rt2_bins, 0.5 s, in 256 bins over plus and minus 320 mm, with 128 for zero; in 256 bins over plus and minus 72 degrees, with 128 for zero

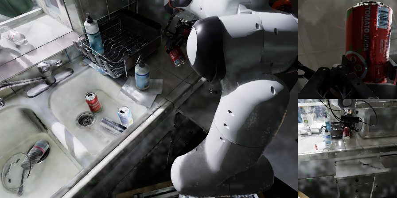R 619 -66 119, 15 28 -95, -47 86 18, 61. Camera -131 215 709, 62 -13 -77, -22 -98 -1

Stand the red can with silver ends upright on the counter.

0 138 86 138 156 68 134 76
